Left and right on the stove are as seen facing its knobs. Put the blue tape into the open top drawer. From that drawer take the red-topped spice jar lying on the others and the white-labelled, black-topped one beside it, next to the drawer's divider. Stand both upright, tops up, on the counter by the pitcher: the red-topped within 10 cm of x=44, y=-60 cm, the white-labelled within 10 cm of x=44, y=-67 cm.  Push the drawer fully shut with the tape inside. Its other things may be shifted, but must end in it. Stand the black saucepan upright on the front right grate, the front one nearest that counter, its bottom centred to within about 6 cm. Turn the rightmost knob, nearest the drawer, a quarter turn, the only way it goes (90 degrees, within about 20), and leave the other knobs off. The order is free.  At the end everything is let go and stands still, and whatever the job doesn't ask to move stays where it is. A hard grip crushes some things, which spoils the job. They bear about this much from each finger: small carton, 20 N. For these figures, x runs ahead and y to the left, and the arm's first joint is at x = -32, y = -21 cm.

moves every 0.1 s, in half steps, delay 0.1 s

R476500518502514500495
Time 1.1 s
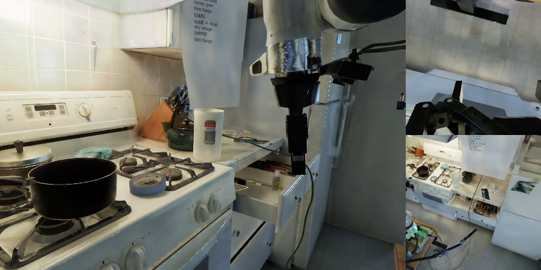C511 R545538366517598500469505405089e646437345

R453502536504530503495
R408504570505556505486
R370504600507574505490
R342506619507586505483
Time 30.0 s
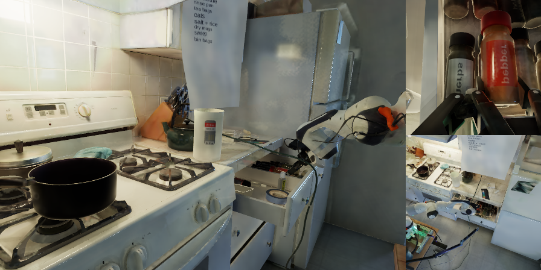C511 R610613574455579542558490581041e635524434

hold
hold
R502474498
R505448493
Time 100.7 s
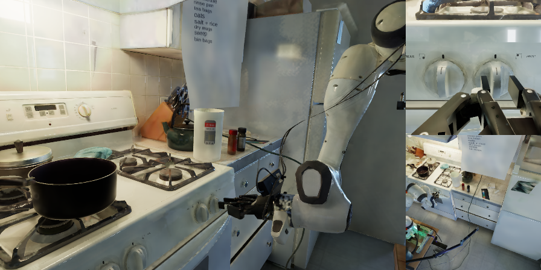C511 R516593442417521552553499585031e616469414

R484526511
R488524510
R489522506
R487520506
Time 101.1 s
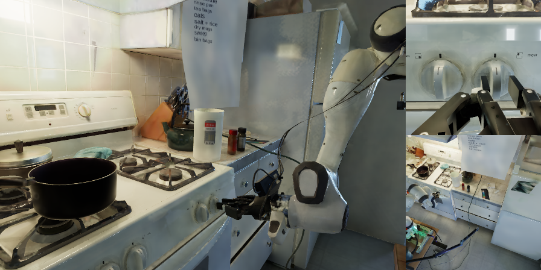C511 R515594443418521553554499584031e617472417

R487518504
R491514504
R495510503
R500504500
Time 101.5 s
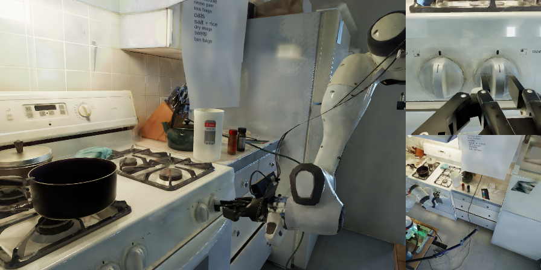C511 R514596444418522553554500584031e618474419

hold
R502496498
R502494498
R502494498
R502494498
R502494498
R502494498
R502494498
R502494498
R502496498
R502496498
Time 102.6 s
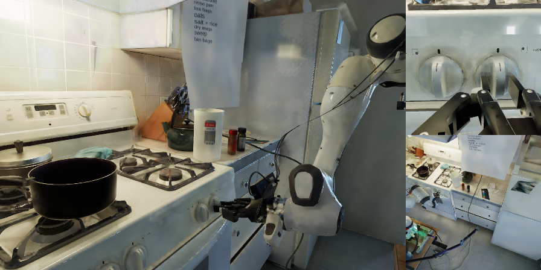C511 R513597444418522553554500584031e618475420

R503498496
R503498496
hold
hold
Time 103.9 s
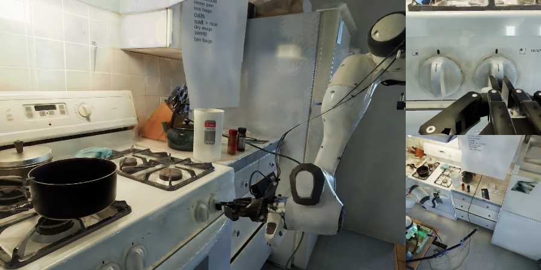C511 R514596444418522553554500584011e618474419

R498500498500500500490
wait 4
R498500498511498494490
R498500498523494486490
R498500498544488473490
R498500498560484462490e487496494
R498500498571482456490e485496491
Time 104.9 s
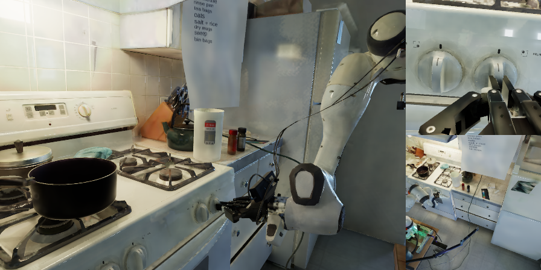C511 R514596444418522553551486585011e617474418

R496500497576480453490
R496500497578478451490
R496500497579478449490
R496500497580478450490e496502499
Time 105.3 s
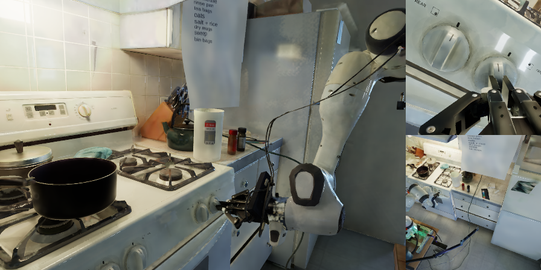C511 R514596444418522553535446576011e615473417

R497500495580478450490
R497500495580478450490
R497500495580478450490e500504502
R495500495578480451490e501504504
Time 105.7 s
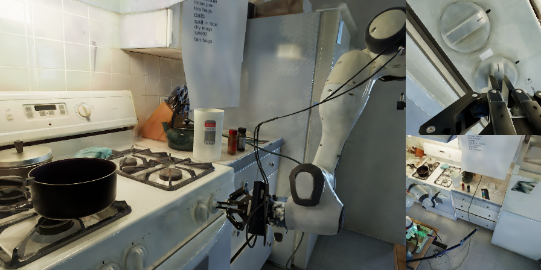C511 R514596445418522553511415551011e614472416

R495500495574480453490
R495500495560484462490
R495502495548486470490
R495502493532490481490
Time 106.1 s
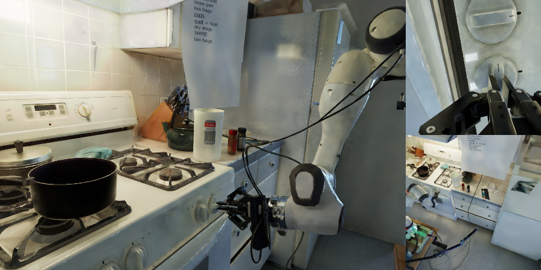C511 R514596445418522553487403520011e614472416

R495502493519494487490e505508507
R495502493511496494490e507508507
R495502493507496495490
R495502493507498497490
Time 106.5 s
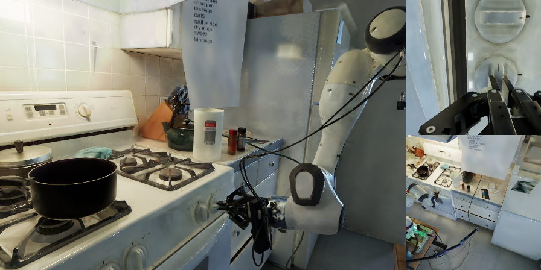C511 R514596445418522553482402511011e614472416

R495502493505498497490
R495502493
R495502493
R495502493504498499520
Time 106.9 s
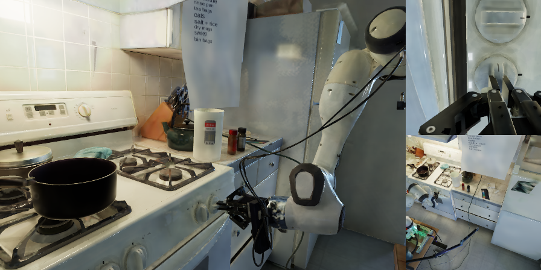C511 R514596445418522553481402510011e614472416

R495502493504498499520
R495502493504498499519
R500504500502500498509
R506508509
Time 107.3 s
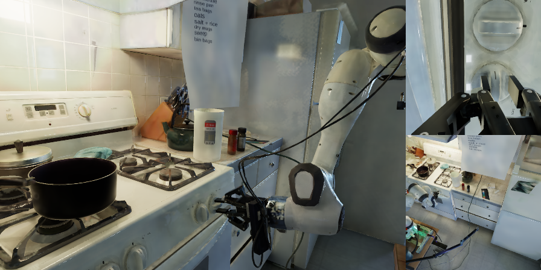C511 R513595443417521552481402509030e614472416

R510508512
R508508510
R505508507
R500504502
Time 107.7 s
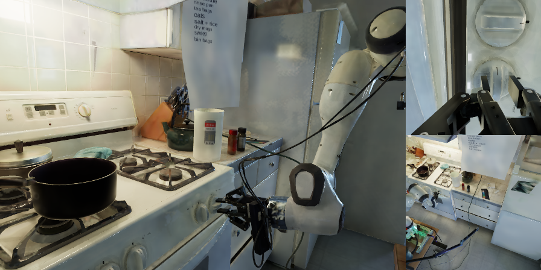C511 R514596444418522553480402509031e615472416

R496500499
R494498499
R519490483
R547484468
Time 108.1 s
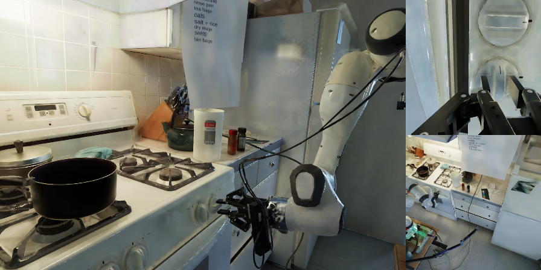C511 R514597443418522553480402509031e615473417

R570466452496494501500
R585448438491488502500e564428463
R564412443477474504500e573390426
R541386453464462506500
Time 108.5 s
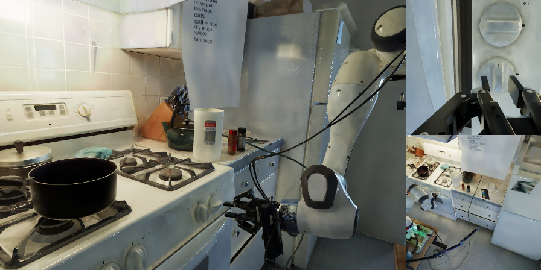C511 R520595437416522550481403511031e620469416

R520370459455452502500
R507362461451448499500
R495364452449450489500
R485374446449452480500
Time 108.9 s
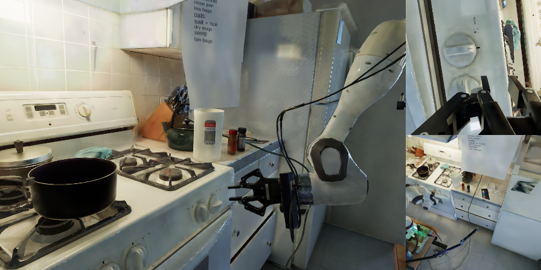C511 R521577432406524524483405528031e629455405

R489412459462468477500
R477418459461474468500
R467422457460478462500
R473438469469484468500
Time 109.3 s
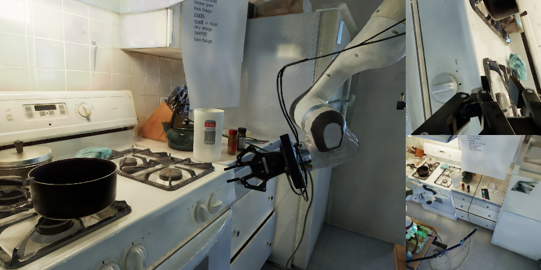C511 R516562424406533497469414541031e628444386

R459428470470484462507
R450422462468484455507
R431416453465484449508
R439432466475492457500
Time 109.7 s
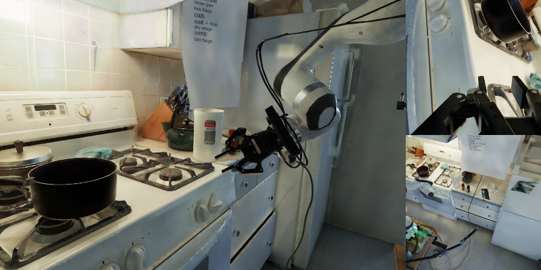C511 R509553417413545478450428549038e625440374

R424426461478496453500
R413432455481502450500
R425446466485504459500
R407442463487508459500
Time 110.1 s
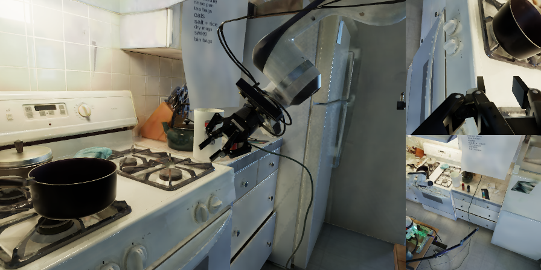C511 R499543409428560466432448552040e622439370

R425458474489510472500
R410462471490516468506
R420470481491516474506
R403466472492518468505
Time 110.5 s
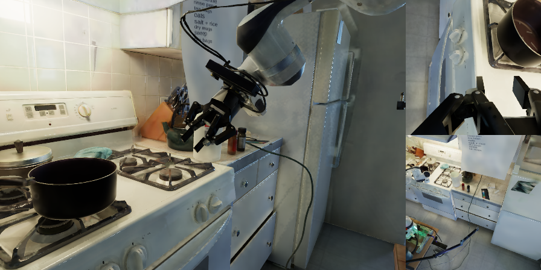C511 R489537403440572465424463554044e620440372

R415470478492516476500e459524543
R394466468493520470500
R380464457495524462500
R366464445494532456500
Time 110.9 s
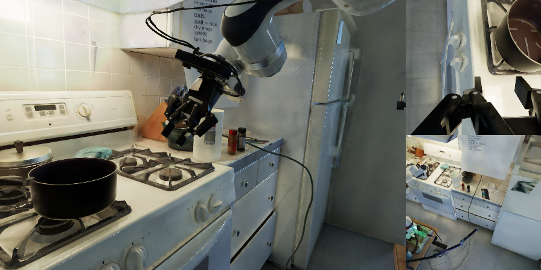C511 R478534398450580468423475558046e615444378

R355464439494538454500
R355474439495550458500
R354482442499560459500
R363492448503566464500
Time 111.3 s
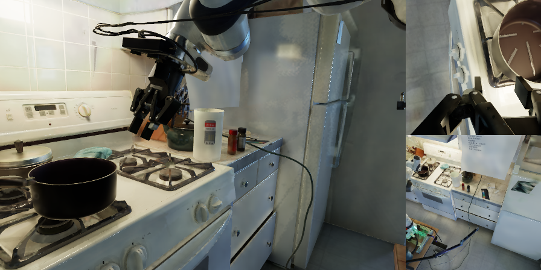C511 R461531388464590475430492571046e601452381

R369496449504568468500
R388496459504560476500
R402492468506552481500
R428488483504536489500
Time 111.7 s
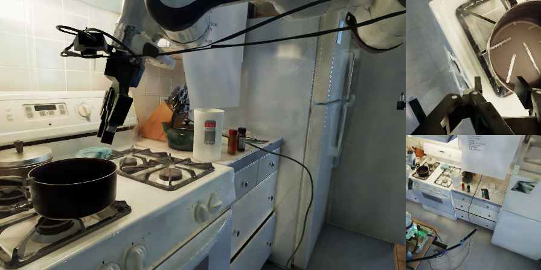C511 R447533380474596486451500587046e584463377

R449480493503524496500
R466478498502516500500
R478474500502512502500
R484472497502510502500
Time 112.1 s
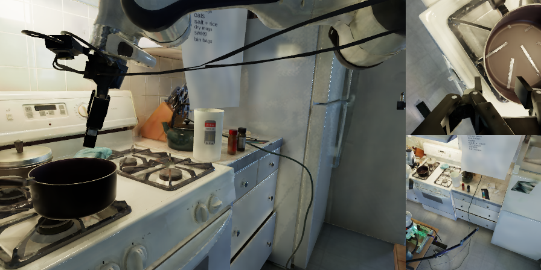C511 R441534379477597489460501592046e576471375

R487472492502508502500
R490476490502506500500
R492484490
R494494497
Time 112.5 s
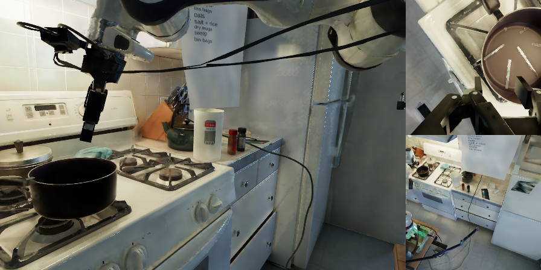C511 R440531378476597490463500593046e575472374

R496502501
R499506506e501498496
R501504506e503494496
hold
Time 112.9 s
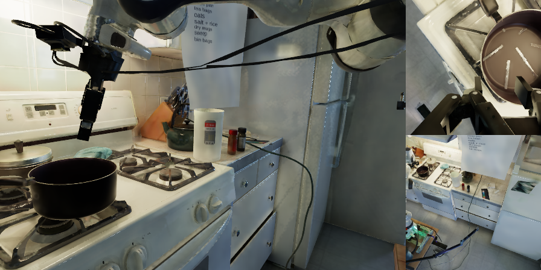C511 R439531379477597492464499593046e574473373

R501496492
R501496492
R503496496
R502498498
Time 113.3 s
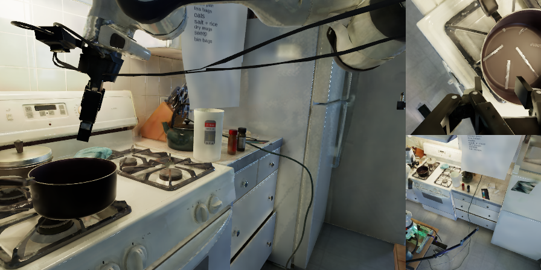C511 R439531378477597491465500594046e574473372

R504498501
R502498500
R502496500
R502496500
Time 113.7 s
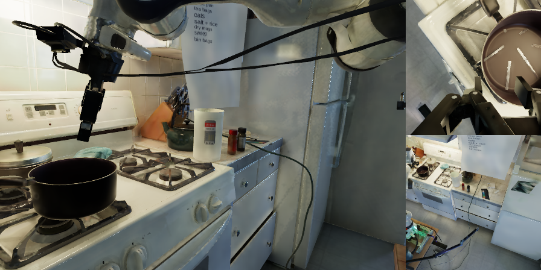C511 R439531378477597490464501593046e574473372

hold
hold
hold
R502502500
